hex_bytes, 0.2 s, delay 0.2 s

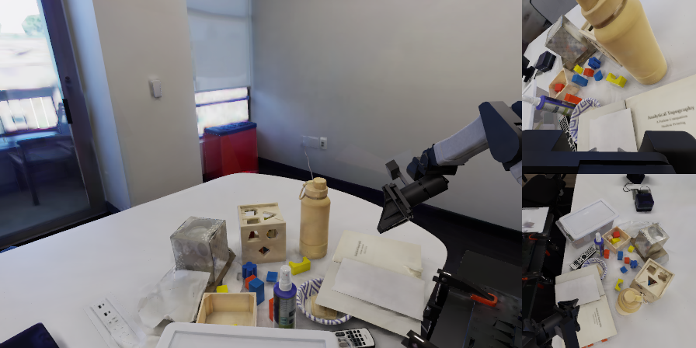R 320 454 718, -84 55 4, 42 59 69, 26. Camera 619, -1 37 93, 100 2 0

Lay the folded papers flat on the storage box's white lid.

7518D388E84B803844ABD
